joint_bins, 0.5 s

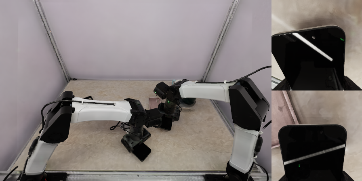R joints 40 109 79 -53 8 57, 306 -175 57, 18 -3 -98, -30 -95 -3, 72. L joints -71 126 104 -68 0 -110, 142 0 50, 0 0 -100, 64 -77 0, 74. Camera -173 1 653, 77 0 -64, 1 -100 1

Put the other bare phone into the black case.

126 171 188 116 127 93 167 156 112 104 135 129 163 167
